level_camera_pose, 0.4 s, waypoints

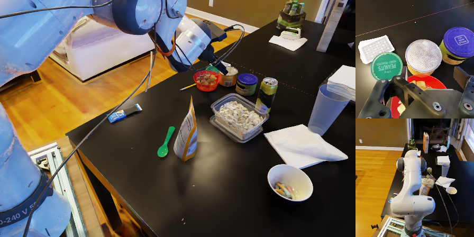R 182 537 932, 62 74 26, 39 0 -92, 88. Camera 623, -1 67 75, 100 1 0
R546634483562574526539500408088

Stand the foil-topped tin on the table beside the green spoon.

R549638486562573527540500408088
